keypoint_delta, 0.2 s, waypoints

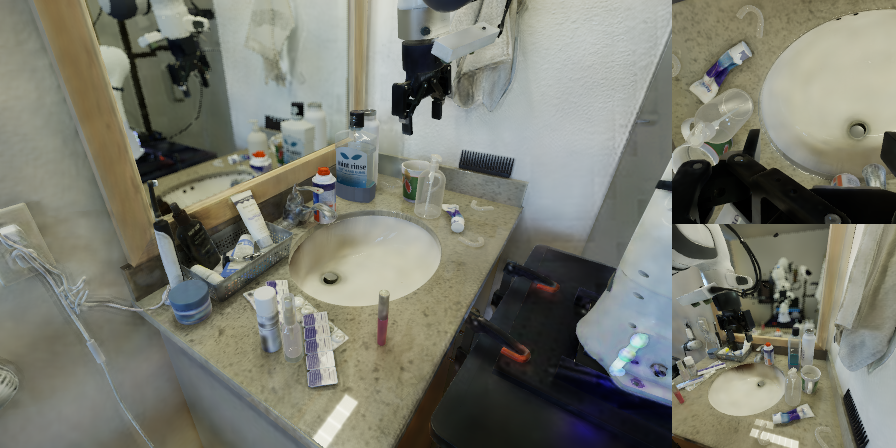R 175 193 721, 13 98 11, -76 17 -63, 88. Camera 489, -1 50 86, 100 1 0

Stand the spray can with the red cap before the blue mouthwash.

R463509524504503490489499510
